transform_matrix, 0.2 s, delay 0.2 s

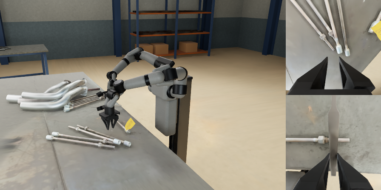R 350 -301 56, 15 1 -99, 5 -100 0, 20. L 522 188 130, 0 -1 -100, -98 -21 0, 31. Base. Camera 947 1416 795, -43 -83 -34, -89 46 0
right matrix: 0.987 0.052 0.149 0.350 0.052 -0.999 0.006 -0.301 0.150 0.002 -0.989 0.056; gripper: 0.020
left matrix: 0.214 -0.977 0.000 0.522 -0.977 -0.214 -0.008 0.188 0.008 0.002 -1.000 0.130; gripper: 0.031
base: 0.000 0.000 0.000

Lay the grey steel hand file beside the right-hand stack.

right matrix: 0.988 0.079 0.134 0.348 0.078 -0.997 0.012 -0.309 0.135 -0.001 -0.991 0.057; gripper: 0.000
left matrix: 0.209 -0.978 -0.005 0.515 -0.978 -0.209 -0.006 0.178 0.005 0.006 -1.000 0.128; gripper: 0.038
